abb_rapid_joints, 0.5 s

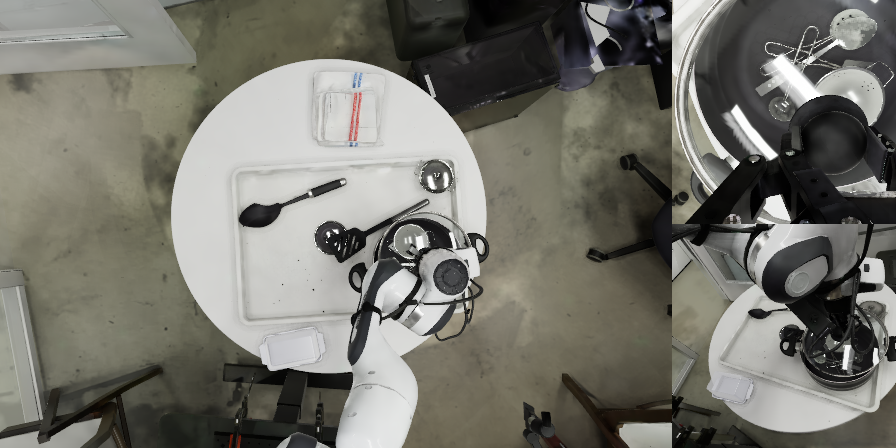R joints -27 52 -2 -87 3 144 1, 633 -349 187, 7 -4 -100, 50 87 0, 46. Camera 650 -115 1526, 4 0 -100, 8 -100 0
MoveAbsJ [-27.4,52.0,-1.8,-87.3,2.5,144.0,0.7], vmax, fine, tool0;
g_MoveTo 45.9;

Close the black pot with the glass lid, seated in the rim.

MoveAbsJ [-27.4,54.0,-1.7,-86.3,2.6,143.7,0.7], vmax, fine, tool0;
g_MoveTo 5.3;
